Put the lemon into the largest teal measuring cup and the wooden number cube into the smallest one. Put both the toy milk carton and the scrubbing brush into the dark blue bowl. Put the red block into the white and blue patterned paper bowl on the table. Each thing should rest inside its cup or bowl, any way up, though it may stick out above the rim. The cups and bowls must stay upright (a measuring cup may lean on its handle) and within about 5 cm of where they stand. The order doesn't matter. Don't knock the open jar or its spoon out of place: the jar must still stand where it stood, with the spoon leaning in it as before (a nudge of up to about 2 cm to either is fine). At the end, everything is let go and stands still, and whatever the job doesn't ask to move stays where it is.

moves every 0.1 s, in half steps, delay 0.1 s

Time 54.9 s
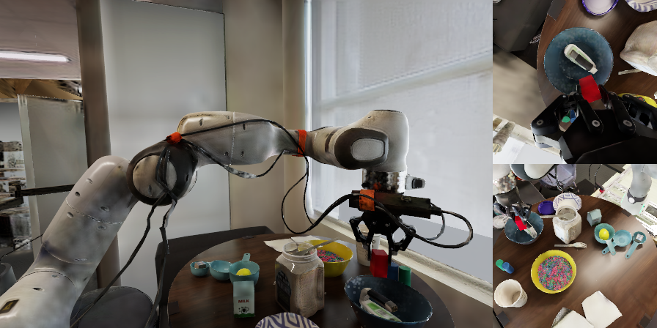C504 R578570389500600506419497558038e459510371

R423490449505542504490
R417494454503540500490
R411498460501540498490
R430494474500530497490
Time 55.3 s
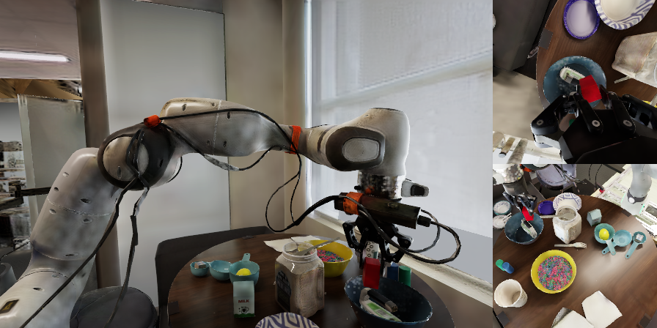C504 R567571381497600507430493571038e450502368

R429496475497530498490
R427500471494532495490
R419504465494536495490
R438498472495528494490
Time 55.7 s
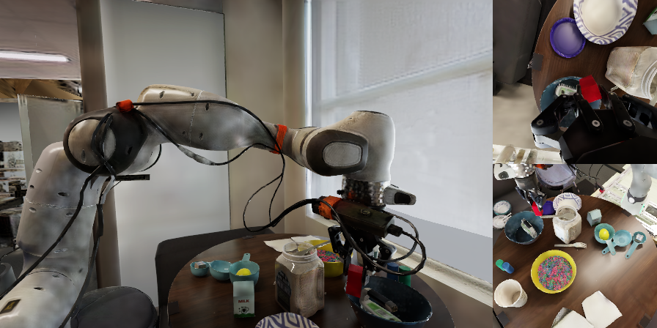C504 R556573377496600507441492580038e440495365

R434498472495528494490
R431498469493530492490
R423502466492534494490
R442496475495528494490
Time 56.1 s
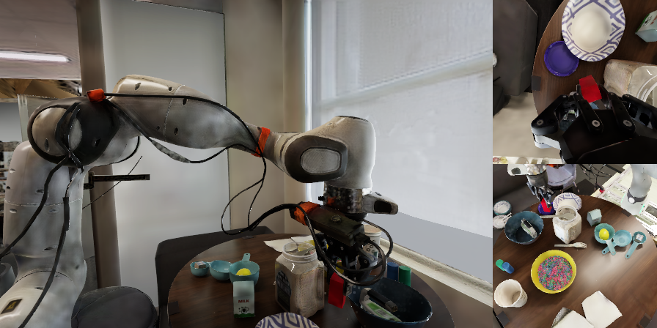C504 R545576373496600505451494587038e430491362

R439496475496528492490
R437496471494532491490
R432500468493534492490
R444496474494528491490
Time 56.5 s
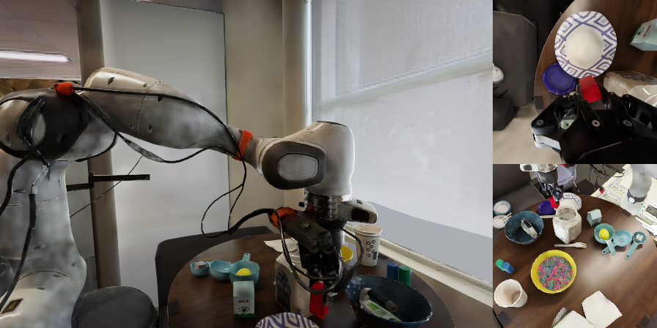C504 R534578369496600503462496593038e420488358

R452494477496524492490
R461490479496522492490
R468490479496522492490
R477490481497520490490
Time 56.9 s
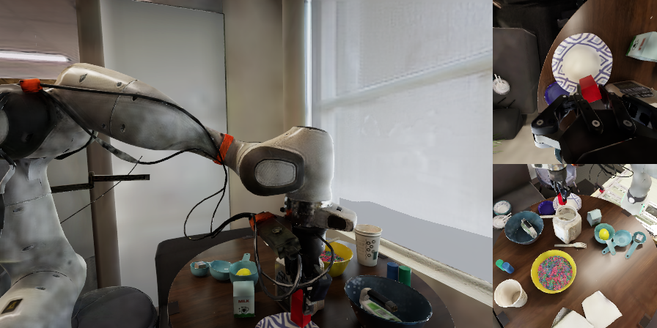C504 R525580367496600502471497596038e412487355

R484488481497518490490
R491486481497516490490
R494486481496514492490
R499484482496514492490
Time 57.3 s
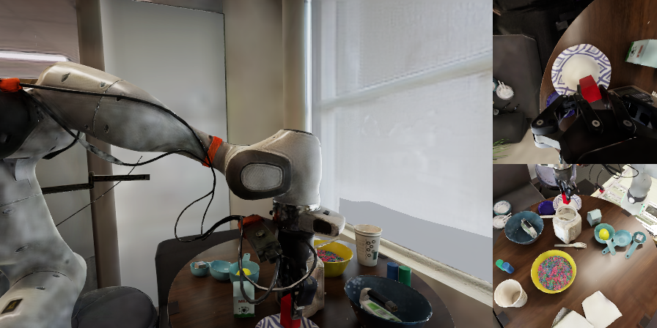C504 R521581366496600502475497597038e407487353

R500484483496514492490
R500484483496514492490
R506484485496512492490
R512482487497510490490
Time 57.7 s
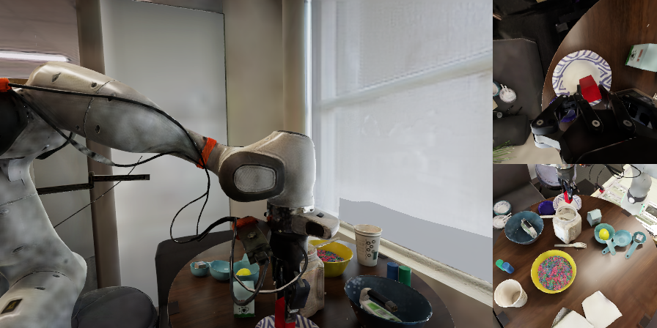C504 R518582364496600501479498598038e404487352

R515480489499508492490
R518480489498508493490
R520480490498508493490
R520480490498508493490
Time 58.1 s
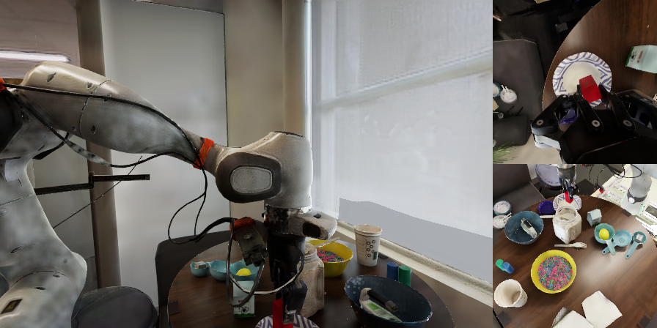C504 R518582364497600501480498598038e403487352

R519480491498506493490
R513484492
R511490495
R507496498
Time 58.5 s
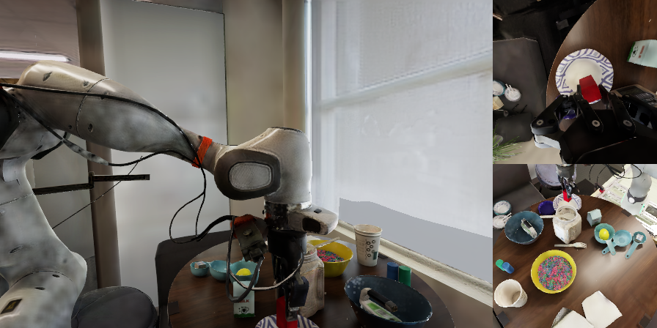C504 R519579363500600500482500598038e402487352

R504500498
hold
hold
hold
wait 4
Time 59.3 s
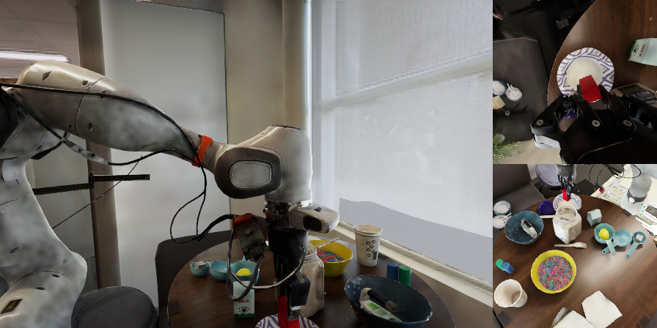C504 R520579363500600500483500598038e403487352

hold
hold
hold
hold
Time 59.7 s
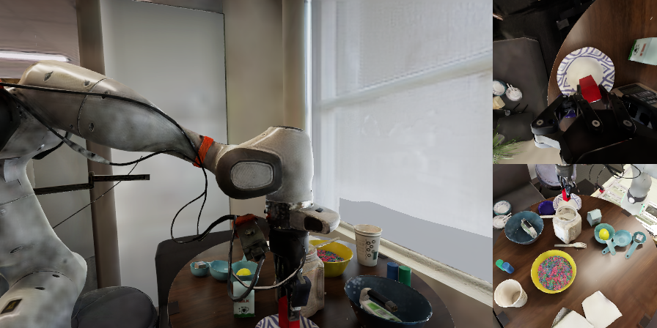C504 R520579363500600500483500598038e404487352

hold
R499524502
R497548500
R497562500
R496570502
R496560502
R496550502
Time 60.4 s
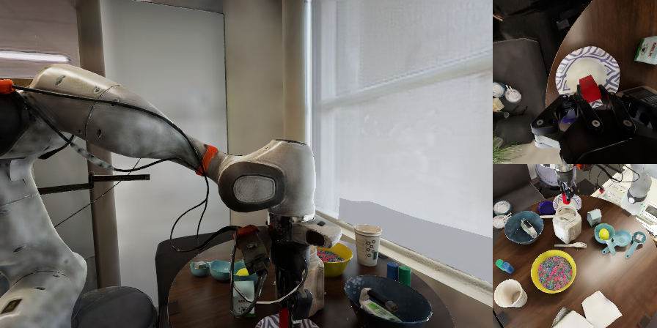C504 R520588363499600499483501599038e406487353

R496536502
R496528502
R495518504
R495512504
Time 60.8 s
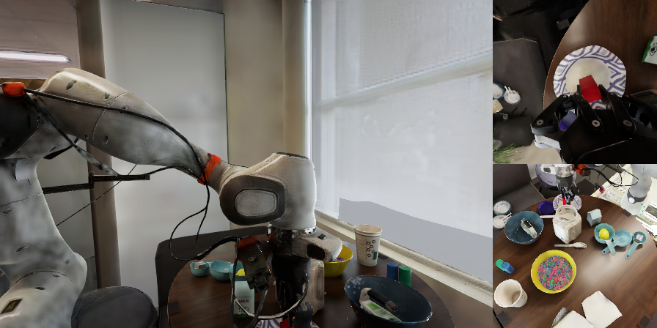C504 R520592363499600499483501599038e408487353

R495508504
R495506504
R493506502504498498522
R493506502503498500522
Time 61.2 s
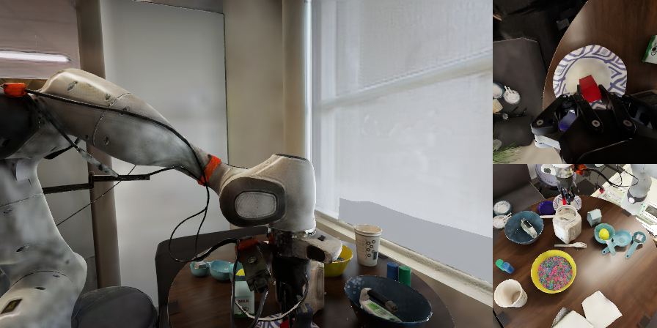C504 R521592363499600499483501598038e408487353

R493504502503498500522
R495500504503500500514
R495498504503500500505
R496496505
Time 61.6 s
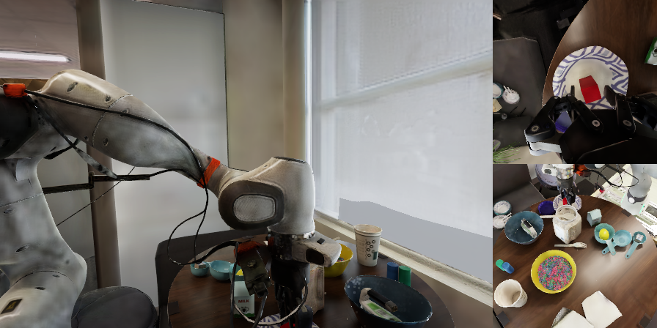C504 R520593363499600499482501598060e408487353

R498496503
R498496503
hold
hold
